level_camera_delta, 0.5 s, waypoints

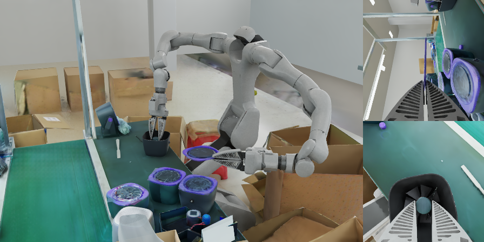R -139 768 1849, -9 96 -27, -94 0 35, 36. L 136 638 1324, -98 0 17, 0 100 0, 4. Camera 858, 0 34 94, 100 0 0

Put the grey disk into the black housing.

R503507502500499500513 L500500500500500500496
